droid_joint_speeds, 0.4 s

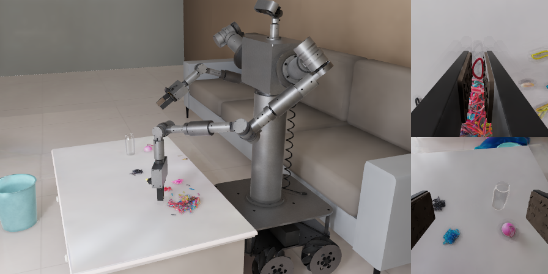R joints 61 -106 -68 -134 32 54 -9, 377 -437 292, 80 1 -60, -2 -100 -4, 78. L joints 32 110 -54 -40 -36 78 -26, 529 112 38, 1 1 -100, -40 -92 -1, 9. Camera 895 1678 897, -32 -88 -34, -94 34 0

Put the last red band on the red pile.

[0.00, 0.00, 0.00, 0.00, 0.00, 0.00, 0.00, 0.00, -0.04, 0.29, 0.15, 0.01, 0.09, -0.17, 0.22, 1.00]
